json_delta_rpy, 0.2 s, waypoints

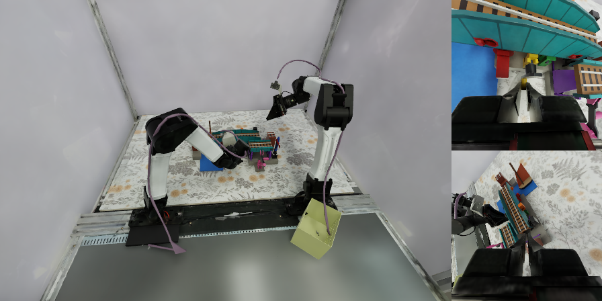R 400 -204 182, 20 85 -49, 81 -42 -40, 4. L 281 -25 33, 86 -13 -48, 0 -97 26, 13. Camera -381 67 707, 73 -6 -69, -8 -100 0

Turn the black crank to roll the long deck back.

{"right": {"position": {"x": 0.1, "y": 0.0, "z": 0.3}, "grip": 0.04}, "left": {"position": {"x": -2.5, "y": 15.2, "z": 8.0}, "rotation": {"roll": 0.2, "pitch": -0.1, "yaw": 0.3}, "grip": 0.11}}
